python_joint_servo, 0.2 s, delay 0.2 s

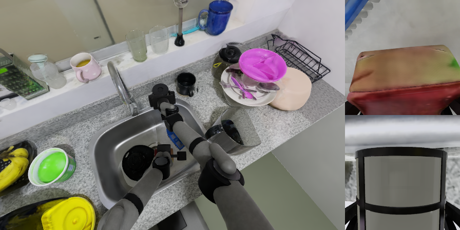R joints -45 14 -42 -34 -118 4 -19, 708 -271 217, 88 -24 -42, 26 96 1, 84. L joints -45 -29 -105 -26 7 26 -34, 441 -152 54, 20 -8 -98, -87 44 -22, 66. Camera 276 -129 833, 42 -20 -89, -45 -89 -1
right.servo_j([-0.783, 0.237, -0.726, -0.601, -2.066, 0.072, -0.328])
right.gripper.move(0.084)
left.servo_j([-0.784, -0.514, -1.836, -0.461, 0.123, 0.458, -0.600])
left.gripper.move(0.066)

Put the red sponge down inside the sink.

right.servo_j([-0.786, 0.232, -0.730, -0.596, -2.065, 0.068, -0.325])
right.gripper.move(0.044)
left.servo_j([-0.782, -0.514, -1.836, -0.461, 0.119, 0.456, -0.600])
left.gripper.move(0.028)
